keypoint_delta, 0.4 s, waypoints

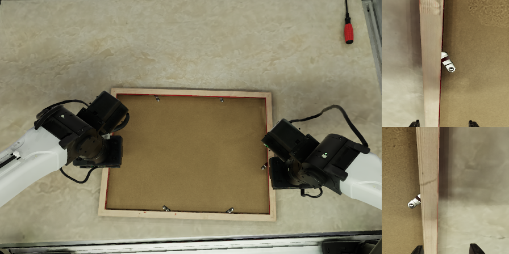R 219 703 58, -1 100 -3, 100 1 2, 42. L -203 704 105, -1 100 -2, 100 1 2, 42. Camera 758, 0 97 25, 100 0 0

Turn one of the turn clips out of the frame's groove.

R501500502507501505498499506 L499499500505500502496500502
